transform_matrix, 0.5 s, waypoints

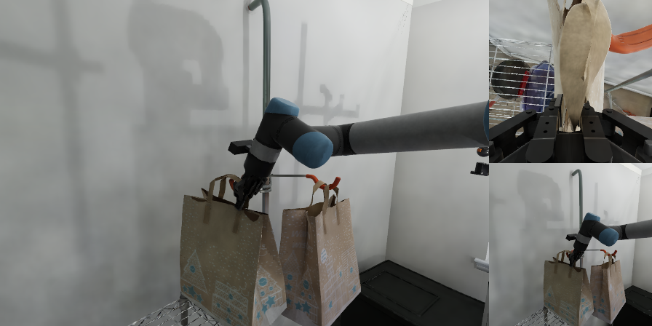R 603 76 347, 41 7 -91, 16 -99 0, 14. Camera 44 609 596, 71 -68 -17, -69 -72 1
matrix: 0.897 0.158 0.413 0.603 0.142 -0.988 0.067 0.076 0.418 -0.002 -0.908 0.347; gripper: 0.014

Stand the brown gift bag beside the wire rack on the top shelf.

matrix: 0.895 0.159 0.417 0.598 0.144 -0.987 0.068 0.088 0.423 0.000 -0.906 0.349; gripper: 0.000
